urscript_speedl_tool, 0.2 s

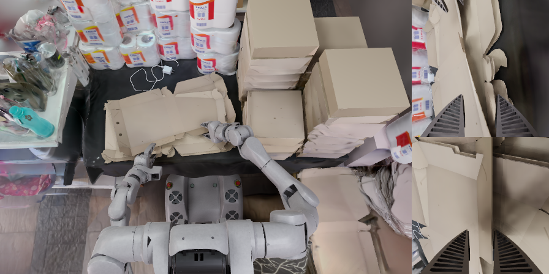R -18 1310 542, -47 79 40, 23 55 -80, 42. L -266 1300 427, 16 64 75, -5 76 -64, 55. Camera 1359, -1 93 36, 100 1 0

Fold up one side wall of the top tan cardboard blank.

speedl(in_tool([-0.003, -0.001, -0.002, 0.00, 0.00, 0.00]), a=5) # right
rq_move(169) # right
speedl(in_tool([-0.002, -0.001, 0.002, 0.00, 0.00, 0.00]), a=5) # left
rq_move(136) # left
